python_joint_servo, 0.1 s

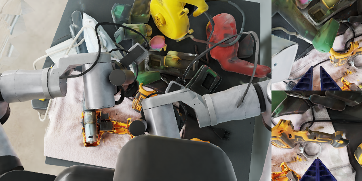R joints -80 -32 86 -122 -58 88 41, 242 -40 124, 22 -8 -97, -34 -94 0, 2. L joints -54 50 -56 -123 51 82 47, 340 79 157, 27 -21 -94, -60 -80 0, 14. Camera 125 27 1145, 18 2 -98, 12 -99 0
right.servo_j([-1.392, -0.551, 1.505, -2.121, -1.010, 1.540, 0.716])
right.gripper.move(0.002)
left.servo_j([-0.945, 0.881, -0.982, -2.146, 0.896, 1.432, 0.824])
left.gripper.move(0.014)

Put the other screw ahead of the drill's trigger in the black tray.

right.servo_j([-1.406, -0.587, 1.500, -2.074, -1.007, 1.509, 0.649])
right.gripper.move(0.000)
left.servo_j([-0.913, 0.914, -0.977, -2.230, 0.882, 1.491, 0.711])
